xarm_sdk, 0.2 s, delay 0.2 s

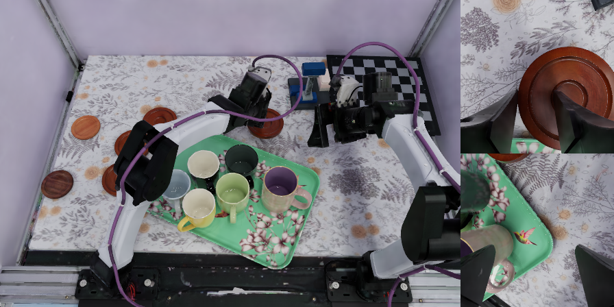R 337 -212 156, 43 50 -75, 41 -85 -33, 89. L 468 -37 76, 67 -28 -68, -37 -93 2, 37. Camera -176 4 948, 51 3 -86, 1 -100 -2
right.set_servo_cartesian([337.5, -211.7, 156.1, -156.0, -35.0, 11.3])
right.set_gripper_position(850)
left.set_servo_cartesian([467.7, -37.1, 76.3, 178.0, -46.8, -20.1])
left.set_gripper_position(356)

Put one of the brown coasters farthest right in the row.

left.set_servo_cartesian([476.1, -94.3, 70.5, 180.2, -49.6, -19.6])
left.set_gripper_position(232)
